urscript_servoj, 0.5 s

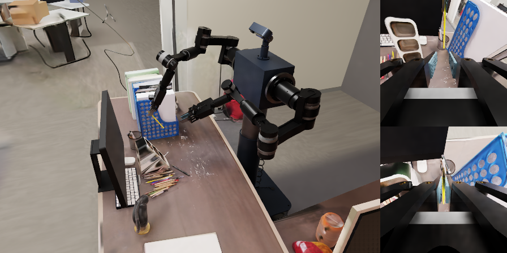R joints 11 103 -29 72 93 56, 608 -155 290, 35 -27 -90, -31 -94 16, 5. L joints 4 76 -107 145 -65 92, 434 -80 257, 68 -46 -57, -39 -89 25, 25. Camera 868 1242 1154, -28 -78 -56, -94 34 0
servoj([0.1953, 1.7942, -0.5039, 1.2576, 1.6211, 0.9757]) # right
rq_move(239) # right
servoj([0.0705, 1.3232, -1.8610, 2.5326, -1.1285, 1.6011]) # left
rq_move(180) # left

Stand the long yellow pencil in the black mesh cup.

servoj([0.0184, 1.7718, -0.5747, 0.7930, 1.4358, 1.0958]) # right
rq_move(253) # right
rq_move(175) # left
